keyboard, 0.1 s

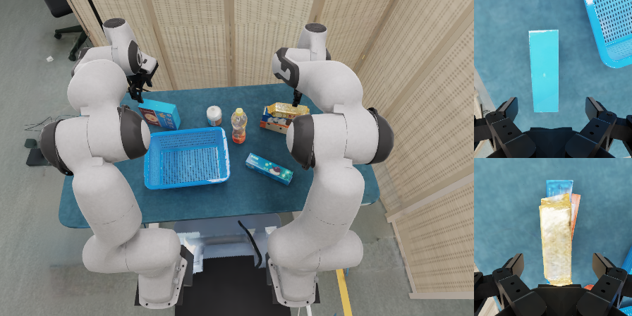R 251 882 758, 0 100 -1, -19 -1 -98, 85. L -388 868 766, 0 100 0, -25 0 -97, 85. Camera 1100, 0 89 47, 100 0 0

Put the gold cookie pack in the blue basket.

R> a2 f12 w1 q1
